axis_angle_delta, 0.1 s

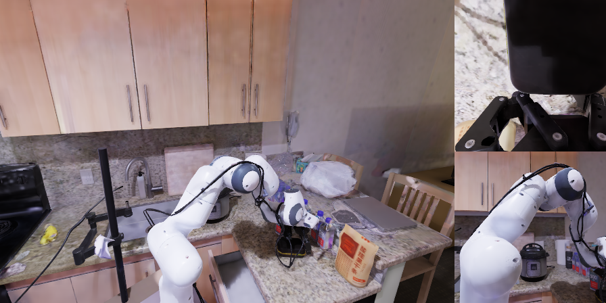R 667 -153 24, 19 -22 -96, 71 70 -2, 60. Camera -264 -537 836, 66 69 -29, 73 -69 0

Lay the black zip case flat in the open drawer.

position: -4.8 3.6 1.0; rotation: 0.35 -0.93 0.12 1.0; gripper: 6.0
